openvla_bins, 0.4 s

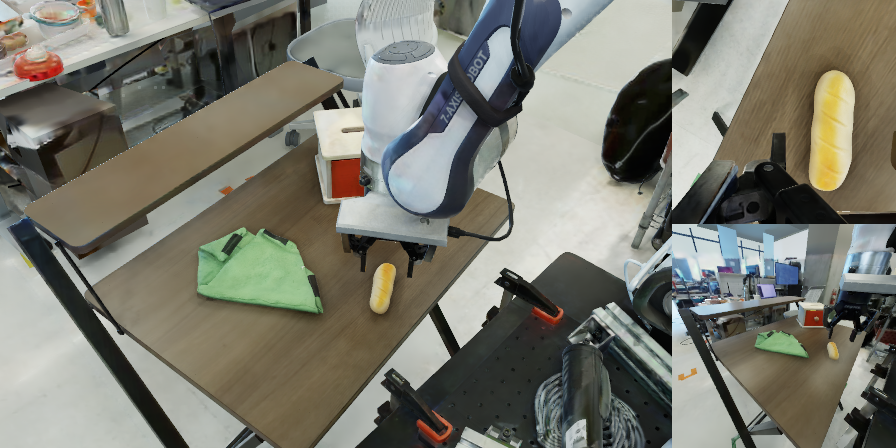R 75 65 897, 0 75 66, -98 -11 13, 64. Camera 714, 0 -75 -66

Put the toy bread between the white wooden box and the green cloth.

126 121 133 128 128 128 184
